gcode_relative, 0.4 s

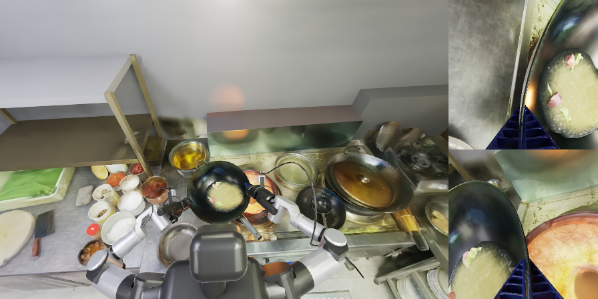R 557 -192 218, 84 41 -35, 25 -87 -41, 5. L 473 138 181, 64 -40 -65, 15 -77 62, 3. Camera -92 -43 1227, 68 -2 -73, -6 -100 -2

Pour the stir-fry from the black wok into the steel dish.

T1 G91 G1 X8.0 Y109.1 Z5.0 A-0.5 B-6.4 C10.0 S0.0
T2 G91 G1 X-44.1 Y88.2 Z-9.7 A-0.5 B-6.5 C10.5 S0.0
